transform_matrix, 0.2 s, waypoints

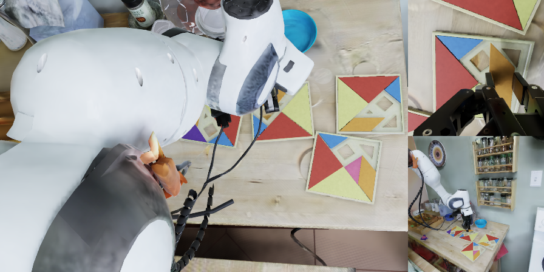R 480 -133 41, 1 -1 -100, 98 18 0, 29. Camera 144 -205 856, 28 24 -93, 7 -97 -23
matrix: -0.183 0.983 0.007 0.480 0.983 0.183 -0.013 -0.133 -0.014 0.005 -1.000 0.041; gripper: 0.029

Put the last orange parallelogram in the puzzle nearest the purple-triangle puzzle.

matrix: -0.122 0.992 -0.001 0.500 0.992 0.122 0.001 -0.150 0.001 -0.001 -1.000 0.038; gripper: 0.019
